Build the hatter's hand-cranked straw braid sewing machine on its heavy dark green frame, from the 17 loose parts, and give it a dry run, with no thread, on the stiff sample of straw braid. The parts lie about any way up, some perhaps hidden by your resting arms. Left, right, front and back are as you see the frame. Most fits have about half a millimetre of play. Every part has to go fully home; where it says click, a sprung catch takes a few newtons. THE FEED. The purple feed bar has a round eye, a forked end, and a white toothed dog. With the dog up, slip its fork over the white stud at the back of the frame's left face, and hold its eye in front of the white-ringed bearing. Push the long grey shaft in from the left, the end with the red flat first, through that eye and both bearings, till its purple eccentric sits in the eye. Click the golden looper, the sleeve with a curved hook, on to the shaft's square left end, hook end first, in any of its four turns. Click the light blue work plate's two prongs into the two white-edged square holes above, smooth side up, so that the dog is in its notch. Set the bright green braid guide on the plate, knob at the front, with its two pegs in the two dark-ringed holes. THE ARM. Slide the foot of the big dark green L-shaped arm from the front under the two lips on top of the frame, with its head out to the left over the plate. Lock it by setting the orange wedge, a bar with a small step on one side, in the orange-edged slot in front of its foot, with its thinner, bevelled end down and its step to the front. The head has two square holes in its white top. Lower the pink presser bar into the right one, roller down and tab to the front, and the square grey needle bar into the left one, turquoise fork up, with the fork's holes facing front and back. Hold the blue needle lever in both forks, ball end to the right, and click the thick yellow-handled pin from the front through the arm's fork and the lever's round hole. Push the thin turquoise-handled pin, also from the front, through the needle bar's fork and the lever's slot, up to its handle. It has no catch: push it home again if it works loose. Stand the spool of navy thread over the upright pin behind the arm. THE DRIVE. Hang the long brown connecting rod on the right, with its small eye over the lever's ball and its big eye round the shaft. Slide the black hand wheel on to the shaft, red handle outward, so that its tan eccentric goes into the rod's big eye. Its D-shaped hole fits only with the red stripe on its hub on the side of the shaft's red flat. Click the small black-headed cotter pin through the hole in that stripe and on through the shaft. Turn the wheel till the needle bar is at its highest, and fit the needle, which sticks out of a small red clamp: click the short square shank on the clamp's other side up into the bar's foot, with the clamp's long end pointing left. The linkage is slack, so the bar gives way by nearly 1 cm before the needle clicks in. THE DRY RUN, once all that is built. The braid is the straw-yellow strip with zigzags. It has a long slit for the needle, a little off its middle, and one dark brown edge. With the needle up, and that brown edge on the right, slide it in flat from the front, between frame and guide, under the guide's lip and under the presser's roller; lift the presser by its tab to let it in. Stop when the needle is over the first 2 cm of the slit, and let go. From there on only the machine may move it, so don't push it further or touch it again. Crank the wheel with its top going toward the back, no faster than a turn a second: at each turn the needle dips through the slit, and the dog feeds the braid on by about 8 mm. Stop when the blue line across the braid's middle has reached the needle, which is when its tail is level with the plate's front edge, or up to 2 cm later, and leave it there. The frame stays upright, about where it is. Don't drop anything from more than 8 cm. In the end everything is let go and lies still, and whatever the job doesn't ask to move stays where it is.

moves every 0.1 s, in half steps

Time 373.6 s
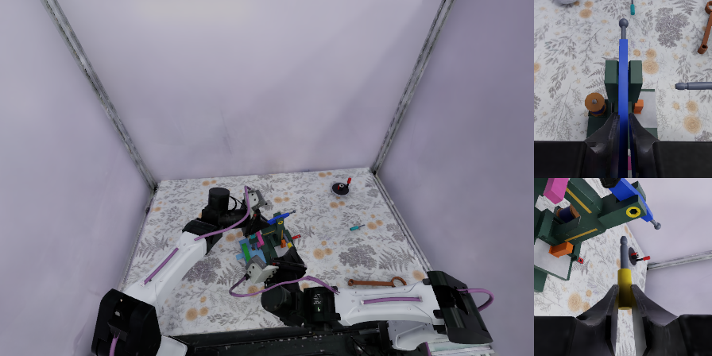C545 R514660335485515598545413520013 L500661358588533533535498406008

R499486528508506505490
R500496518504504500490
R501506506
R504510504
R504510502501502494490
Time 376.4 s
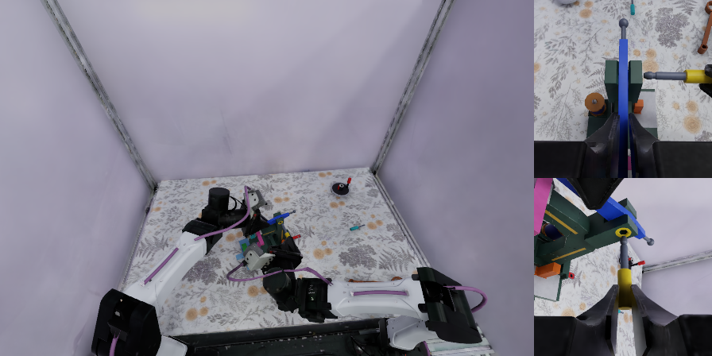C545 R513660343488512599545412516013 L500661358588533533535498406008

R496498498
R498496498
hold
R500496498
R500496498
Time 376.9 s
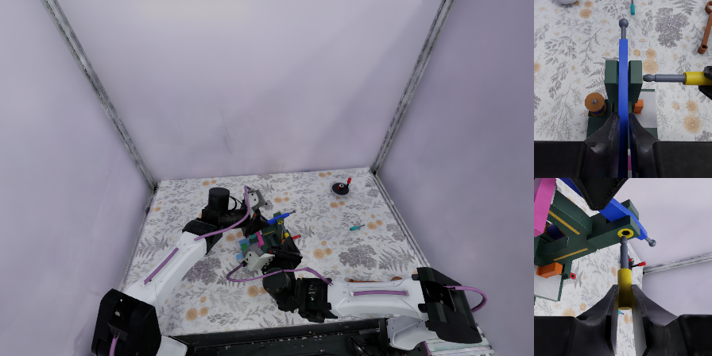C545 R513660343487512598544412517013 L500661358588533533535498406008

R500496500
R500494500
R500494500
R500494500
R500494500
R500494500
R498496500
R500494500
R500496500
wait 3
R498496502
R498496504
R498496504
hold
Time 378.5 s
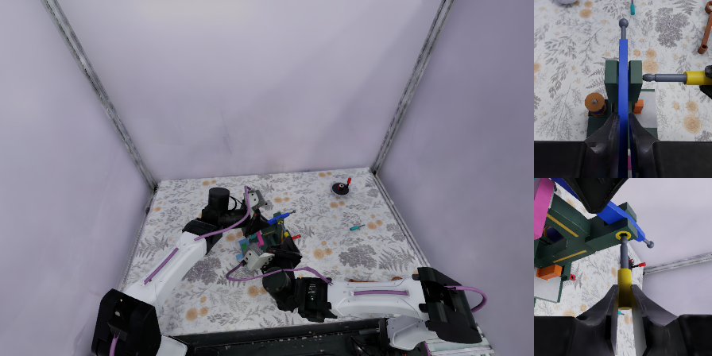C545 R513659343487512598545412517013 L500661358588533533535498406008

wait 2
R497502508
R497502514
R495502514
R495502510
R493502505
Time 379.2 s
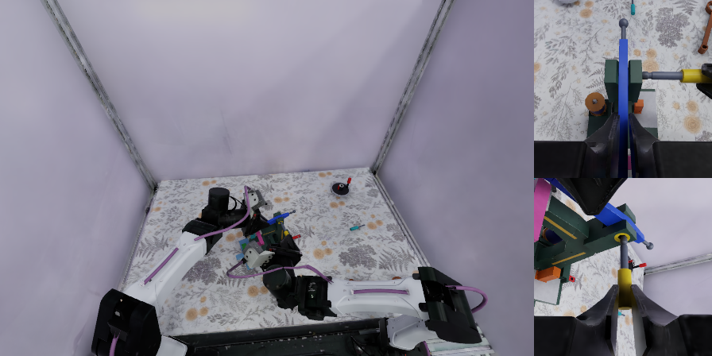C545 R513659344487512598546413517013 L500661358588533533535498406008

R495504506
R495504506
R495504506
R496504504
R496502504
hold
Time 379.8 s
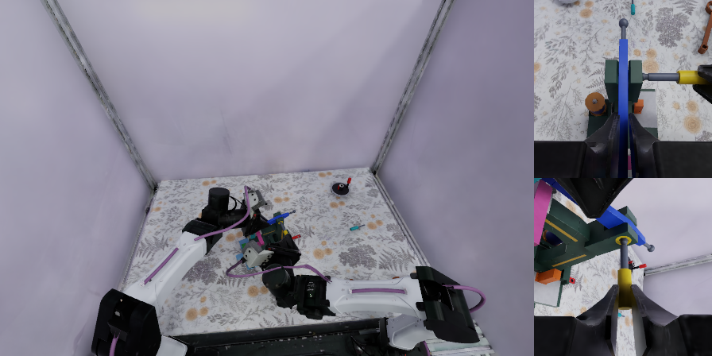C545 R512659345487512598546413517013 L500661358588533533535498406008

hold
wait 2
R500500504
R497500510
R497500514
R494500516
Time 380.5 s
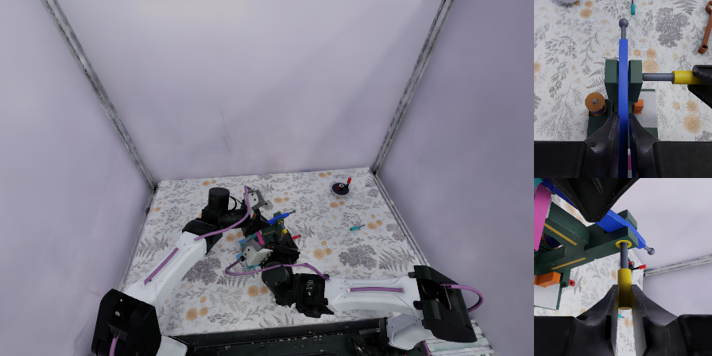C545 R512659346487512598545412517013 L500661358588533533535498406008

R494500518
R497500514
R497500514
R497500514
R497500514
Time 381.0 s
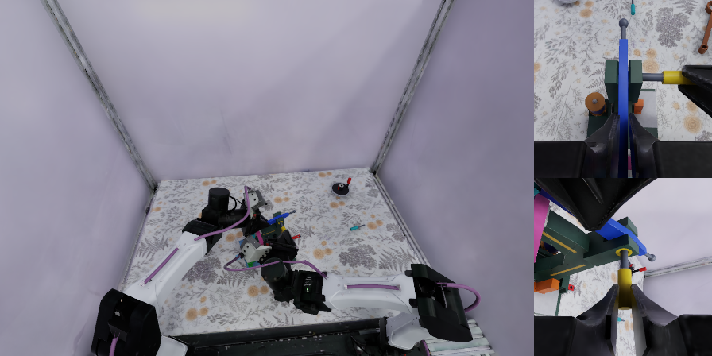C545 R511659348487512598545412517013 L500661358588533533535498406008

R494500516
R494500518
R496500516
R496500518
R494500518
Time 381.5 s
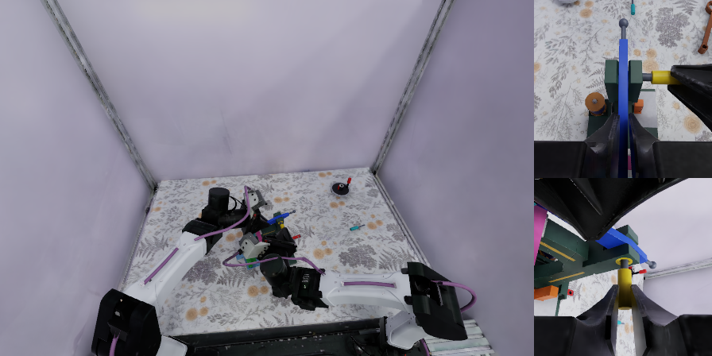C545 R510659351487512598545412517013 L500661358588533533535498406008

R496500516
R497498514
R499498514
R499498514
R498498516502500502490
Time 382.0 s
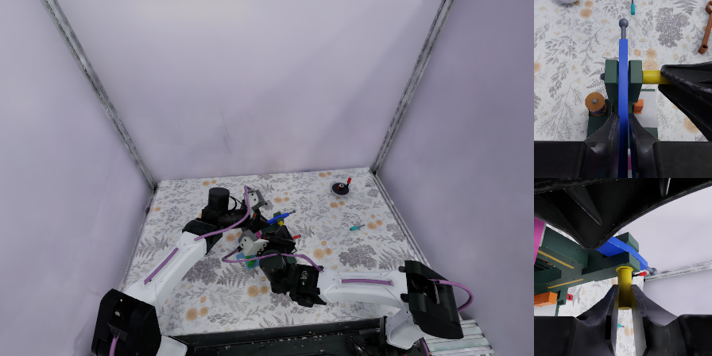C545 R509659353487512598545412517013 L500661358588533533535498406008

R500498516
R500496516502502504490
R500496516
R500500500500500500490
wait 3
R500500502500500500536
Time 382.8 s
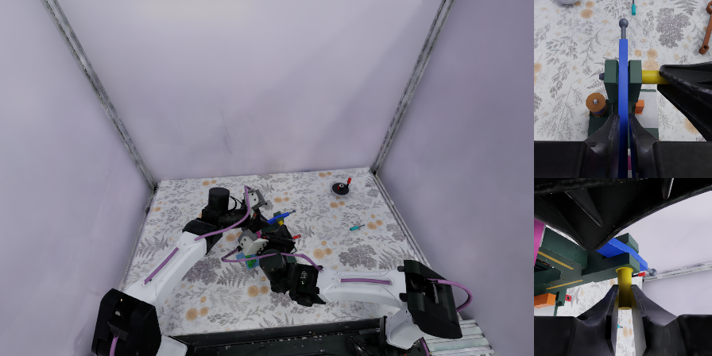C545 R509659353487512598544412517014 L500661359588533533535499407008

R500500502500500500536
R500500502500500500532
hold
R501502488
R500502476
R505500452
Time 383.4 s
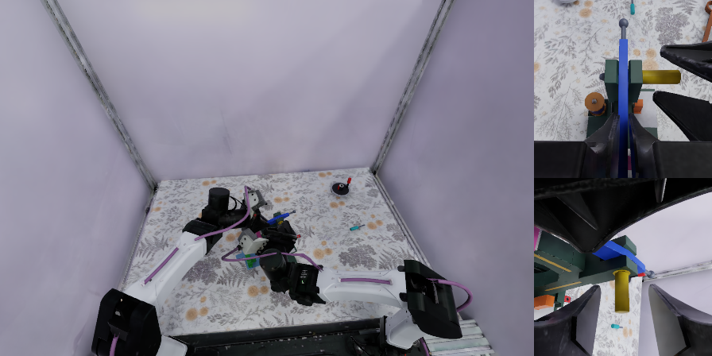C545 R509659353487512598545412516047 L500661358588533533535498406008

R510496435
R528494416496504502500
R549488410492510503500
R609476454489522511500
R657468501486534517500
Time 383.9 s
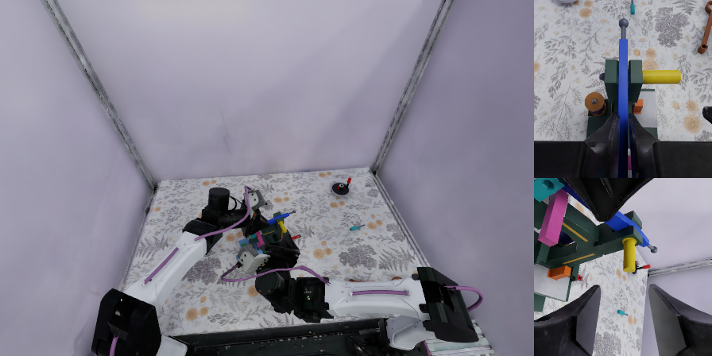C545 R511657341486516598547414521047 L500661358588533533535498406008

R689474544486542521492
R704488570486546523492
R694516569486544523494
R679540563486538521500
R665552560487538527500
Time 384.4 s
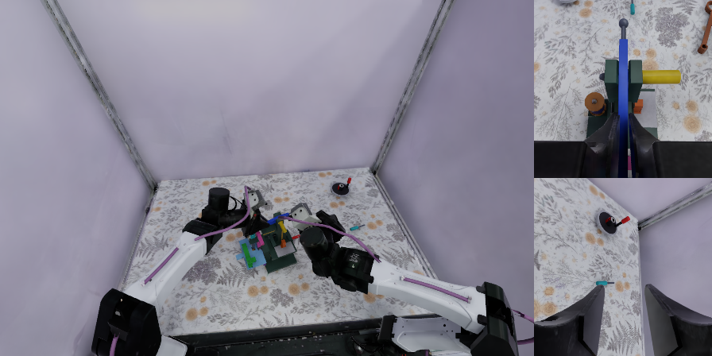C545 R549651357515520597567426505040 L500661358588533533535498406008

R661552560493540533500
R655558561498548544500
R647564564503554551500
R626588566508566563500
R610614571507576571500
